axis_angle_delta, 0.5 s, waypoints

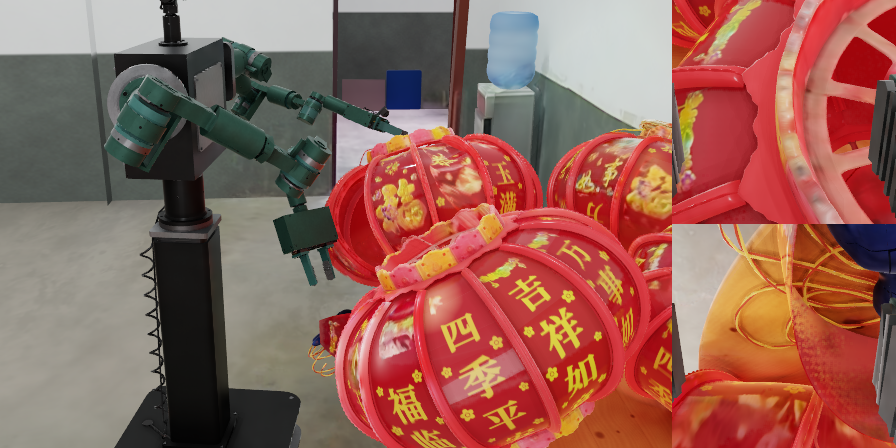R 308 -90 185, 34 -36 -87, 63 77 -8, 51. L 477 488 409, 89 -36 -28, -27 -91 31, 50. Camera 520 -1777 943, -10 93 -34, 99 10 0

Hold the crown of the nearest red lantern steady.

right position: -0.4 0.3 0.0; rotation: 0.59 0.71 0.38 0.6; gripper: 5.0
left position: 1.3 -1.2 0.6; rotation: -0.86 0.11 -0.50 3.2; gripper: 5.1
